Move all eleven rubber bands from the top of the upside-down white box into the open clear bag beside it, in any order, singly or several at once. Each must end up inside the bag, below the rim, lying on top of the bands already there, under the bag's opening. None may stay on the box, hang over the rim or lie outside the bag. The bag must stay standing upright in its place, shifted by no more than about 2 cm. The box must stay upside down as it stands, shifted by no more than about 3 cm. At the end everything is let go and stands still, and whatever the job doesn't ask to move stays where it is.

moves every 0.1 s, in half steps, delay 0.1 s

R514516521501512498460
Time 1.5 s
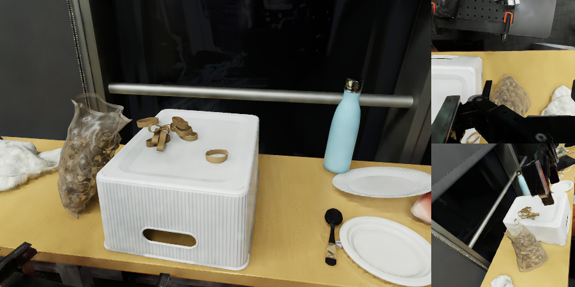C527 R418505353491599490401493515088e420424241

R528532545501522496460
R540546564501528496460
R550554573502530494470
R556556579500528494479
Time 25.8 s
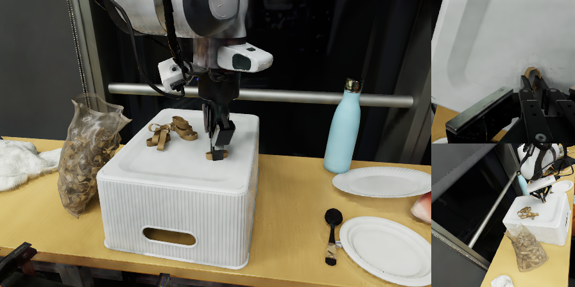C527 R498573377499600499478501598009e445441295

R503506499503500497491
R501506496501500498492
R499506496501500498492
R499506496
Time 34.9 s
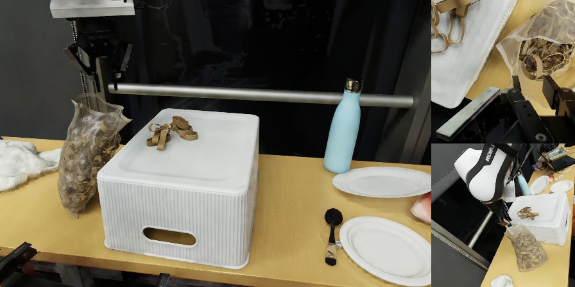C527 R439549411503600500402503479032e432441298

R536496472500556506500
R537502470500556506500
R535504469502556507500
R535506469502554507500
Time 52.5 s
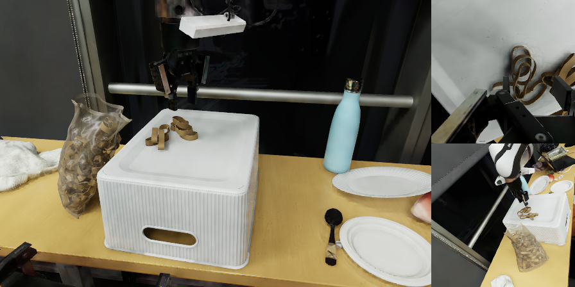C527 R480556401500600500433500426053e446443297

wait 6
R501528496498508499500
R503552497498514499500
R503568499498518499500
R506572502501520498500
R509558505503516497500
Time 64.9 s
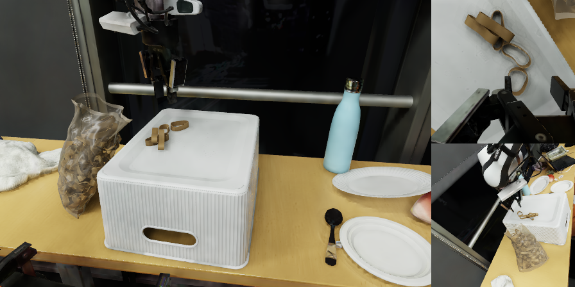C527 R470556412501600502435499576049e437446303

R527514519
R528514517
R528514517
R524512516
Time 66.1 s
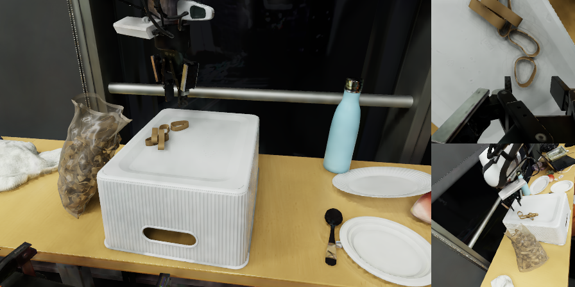C527 R475558413500600499435501576049e440450307

R498496506
R497496503
R496496499
R497498497
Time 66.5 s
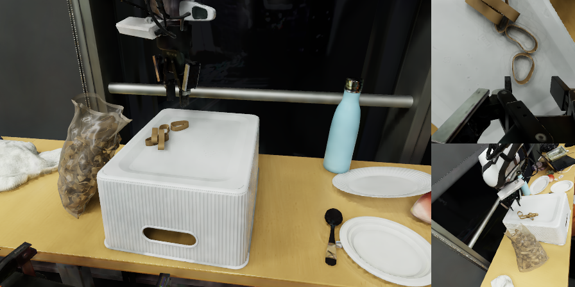C527 R475558415500600500435500576049e440451308

R499498496
R499498496
R499498496
R499498496
R499498496
R499498496
R499498496
R502526494
R504546495
R505562497
R505566504
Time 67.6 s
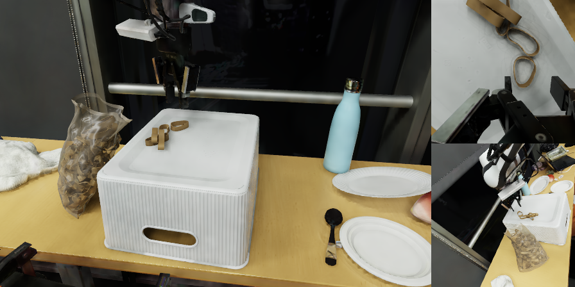C527 R475561413499600498435501576049e440452308

R506554508
R505546510
R505538512
R505534512
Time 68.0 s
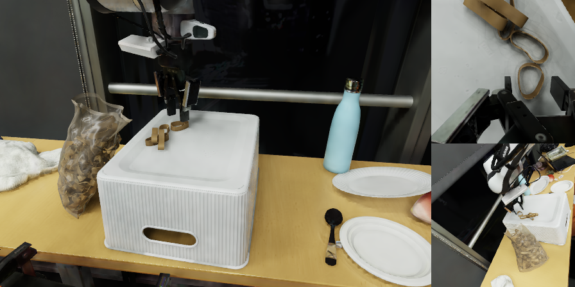C527 R475568413499600497435502576049e441454310

R505532512
R503530509
R503530509
R503530509
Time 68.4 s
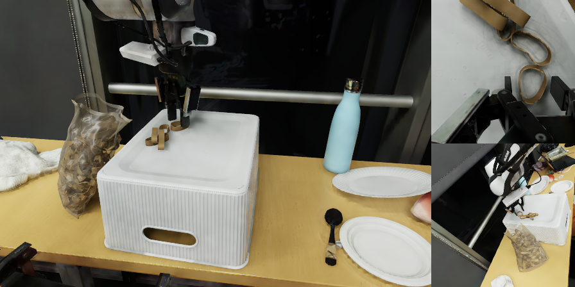C527 R475571413499600497435502576049e441455311

R503528511
R503524511505500497460
R503518511505500497460
R503514511505500497460
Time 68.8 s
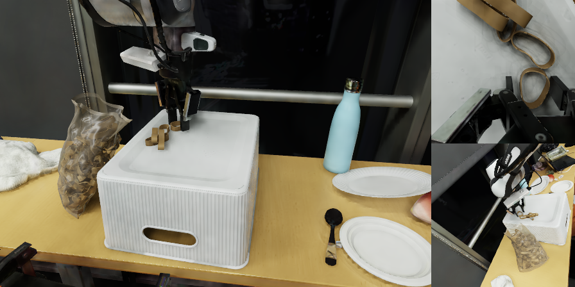C527 R475573413499600497435502576036e441456311

R503510509505500497464
R503510509504500499474
R502510507503500499484
R503510505503500499489
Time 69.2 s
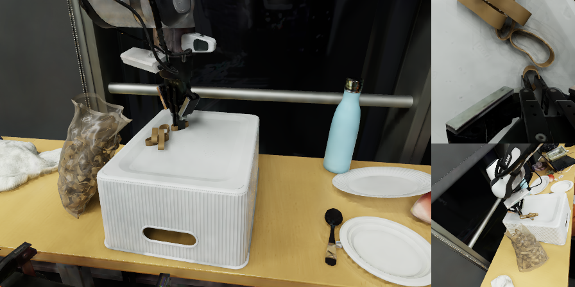C527 R476573414500600498435501576010e442456311

R500510506503500499491
R501510504503500499491
R501508503500500500491
R499508502
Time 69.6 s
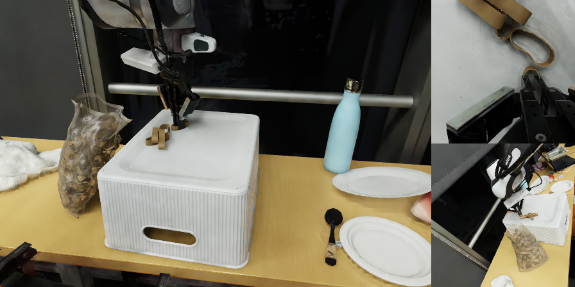C527 R476573414500600499435500576010e441456311

R499508502
R499508502
R499508502
R500508500
R500508500
R500508500
R500508500
R500508500
R500508500
R500508500
R500508500
R500508500
R500508500
R500508500
R500508500
R500508500
R500494500
R500480500
R499450502
R499422502
R486382498
R471350491
R443362481
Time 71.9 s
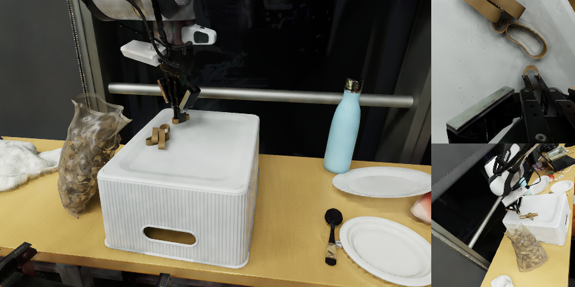C527 R476565416500600501435499576010e440454310

R419388476
R407422470
R400452464494504500491
R402466460494504500491
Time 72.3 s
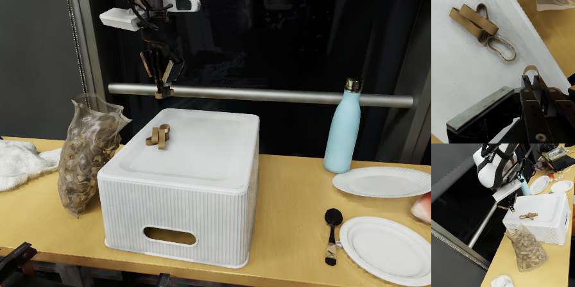C527 R463554417499600502434498575010e436448305

R406470459494504498491
R407470462497504497491
R409470464
R412472467
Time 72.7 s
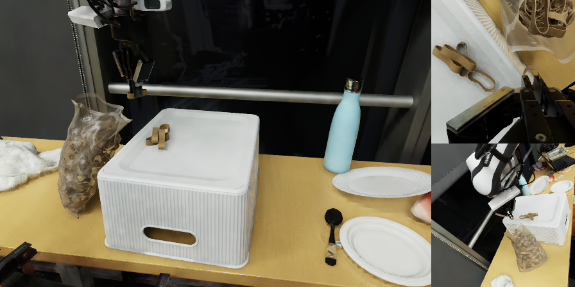C527 R448553415498600501434498575010e431445303

R414478468497502495491
R416482468497502495491
R419486472498502493491
R440506472498504493491
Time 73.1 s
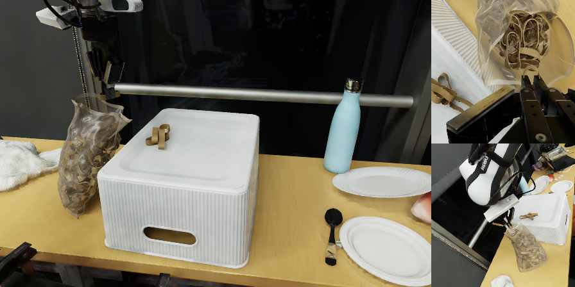C527 R433555413497600500434498575010e427444302

R462520473498504493491
R483526475498504493491
R498520480500502494491
R501516485500502494491
